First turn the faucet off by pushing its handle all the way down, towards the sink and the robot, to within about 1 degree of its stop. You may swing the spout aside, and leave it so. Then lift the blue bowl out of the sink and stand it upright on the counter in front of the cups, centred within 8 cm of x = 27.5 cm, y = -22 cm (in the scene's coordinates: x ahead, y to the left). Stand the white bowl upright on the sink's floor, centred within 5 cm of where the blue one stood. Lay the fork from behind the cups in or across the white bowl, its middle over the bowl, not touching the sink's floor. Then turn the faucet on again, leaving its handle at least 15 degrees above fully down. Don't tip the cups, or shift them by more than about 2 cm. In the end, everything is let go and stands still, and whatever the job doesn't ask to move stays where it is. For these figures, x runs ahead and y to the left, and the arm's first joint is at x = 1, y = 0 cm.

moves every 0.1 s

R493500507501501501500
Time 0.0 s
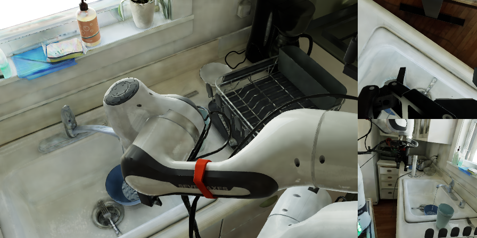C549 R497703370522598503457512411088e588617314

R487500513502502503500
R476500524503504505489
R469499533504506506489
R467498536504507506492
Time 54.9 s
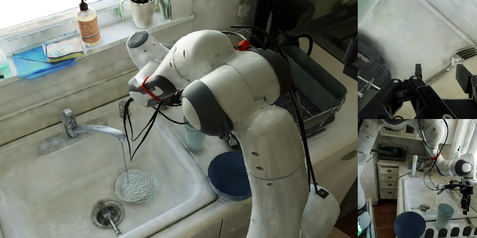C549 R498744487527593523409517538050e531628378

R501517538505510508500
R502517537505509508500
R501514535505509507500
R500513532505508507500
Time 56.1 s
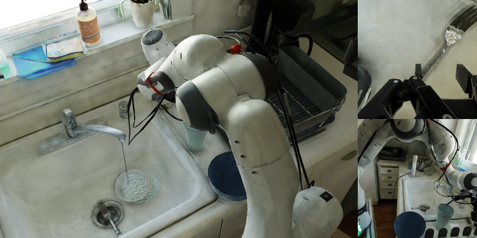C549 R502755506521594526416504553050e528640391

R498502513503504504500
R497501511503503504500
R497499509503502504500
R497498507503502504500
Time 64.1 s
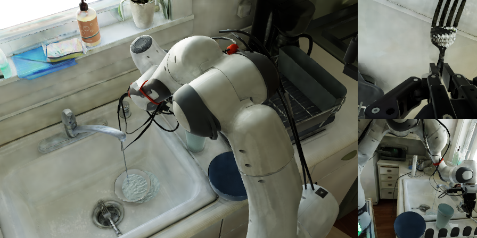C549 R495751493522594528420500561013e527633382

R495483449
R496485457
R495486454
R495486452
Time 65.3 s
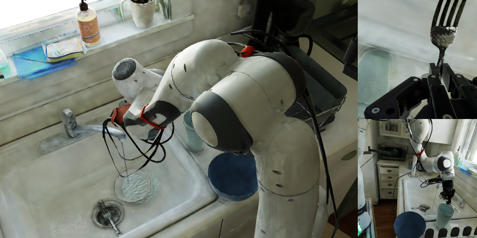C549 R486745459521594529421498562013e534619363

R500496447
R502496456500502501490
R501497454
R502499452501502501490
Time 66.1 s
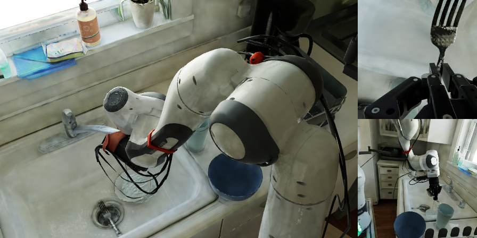C549 R483748436521593530423496564013e540614355

R500506451502503501490
R501505459
R498510461501502501490
R495516463501502502490
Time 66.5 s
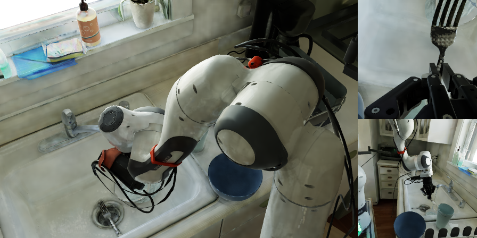C549 R482751425521592532425495566013e540614353

R491522462502503502490
R486531472502503502490
R481539483502503502490
R478544493
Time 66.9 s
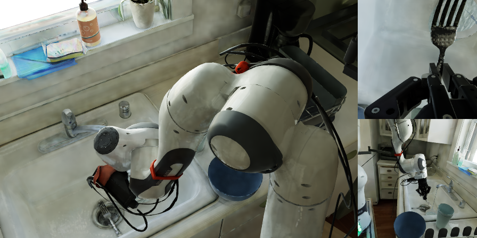C549 R479757417520592533427492568013e537615353

R477546507
R474545517501502500490
R472544524
R477534522
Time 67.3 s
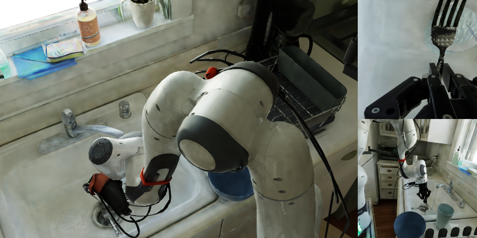C549 R472771418521592533428491569013e524622358

R478534525
R478535528502501501490
R477537531
R481531526
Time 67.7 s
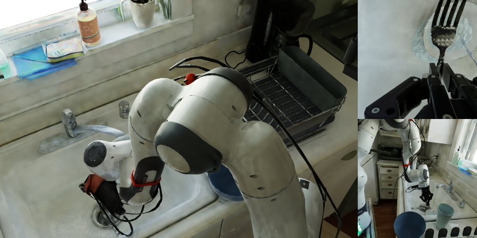C549 R467780424521592534429490569013e515629362

R482531525
R483528524
R483526523
R485523521500501501490
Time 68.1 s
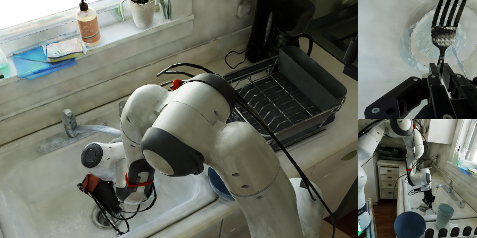C549 R463787430521591535429489569013e508637366

R486521517
R489516512
R490514509
R491512507
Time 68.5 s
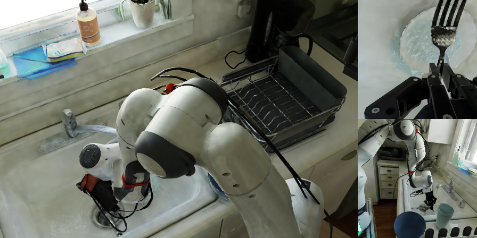C549 R461791434521591536429489569013e505641368

R491511507
R492510507
R492511507499502501490
R492511506
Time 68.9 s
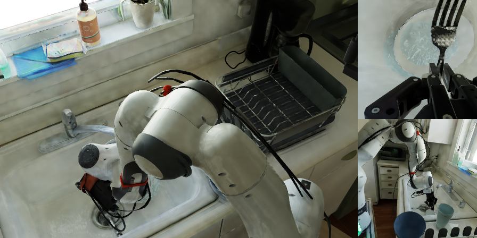C549 R460793435521591537429488569013e504643369

R494509504
R495507503
R497505501
R497503501
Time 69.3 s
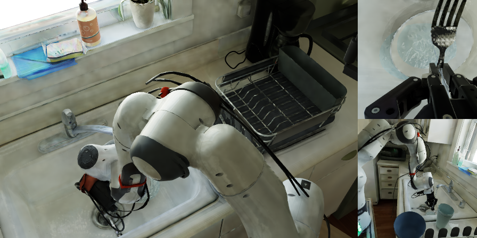C549 R459794436521590537429488569013e503645369

R498502500
R498502500
R498502500
R498502500
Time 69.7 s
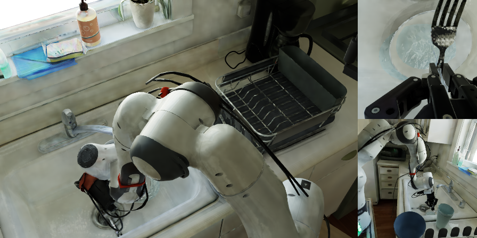C549 R459795437521591536431488571013e503645369

R499502500
hold
hold
hold
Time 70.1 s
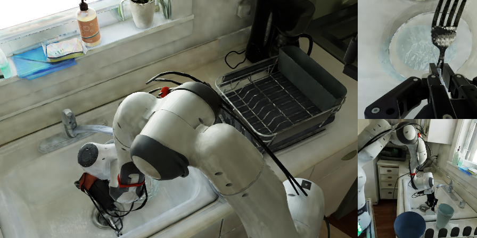C549 R459795437521591535430489571013e503646370

hold
hold
R504507504
R508514508
R508514508
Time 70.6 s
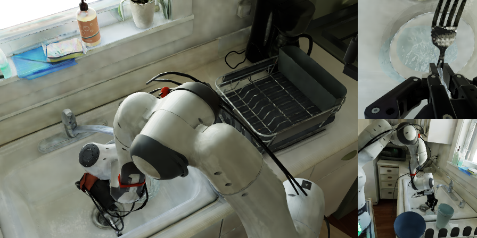C549 R459796437521591535430489571013e502646370

R509517509
R507517509
R505515509
R503514508
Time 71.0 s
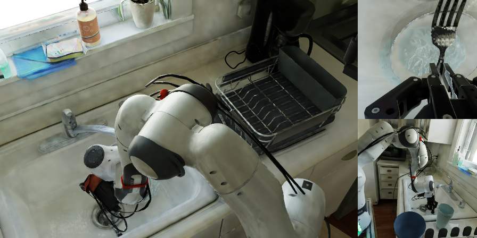C549 R461802438521592534430490571013e501650373

R502512507
R501511506
R501509506
R501506505
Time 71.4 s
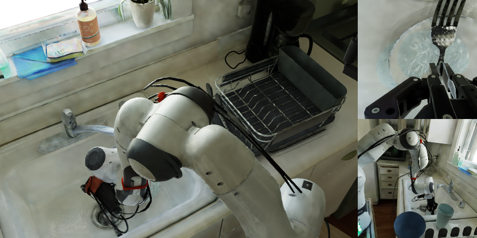C549 R461805439521592534430490571013e500652373

R501505505
R502504504
R502503504
R502502504501500500522
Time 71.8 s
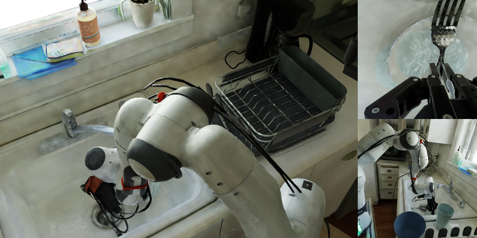C549 R461805439521592534430490571013e500653373

R502501503501500500522
R502500503501500500521
R502498503501500500512
R502497503
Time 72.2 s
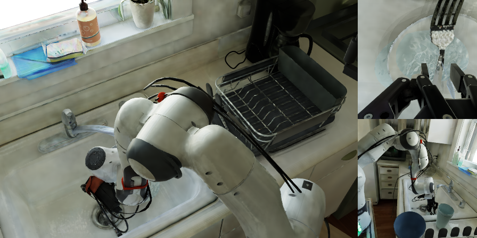C549 R461805439520592534430490571035e500653373

R502497503
R502498503
R502498502
R502498502
R502498502
R502498502
R502498501
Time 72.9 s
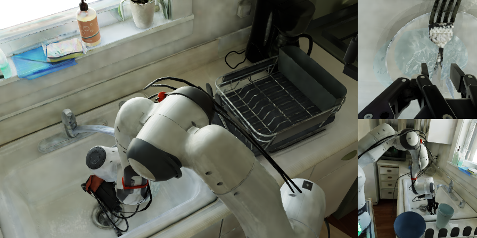C549 R462805440520592534430489571035e500653374

hold
hold
hold
hold
hold
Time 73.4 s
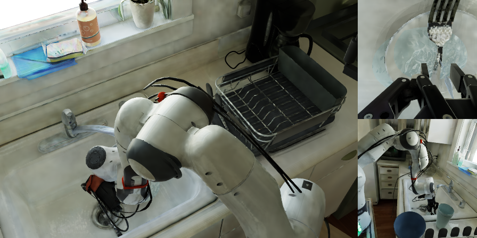C549 R461805440520592534430489571035e500653373

hold
hold
hold
hold
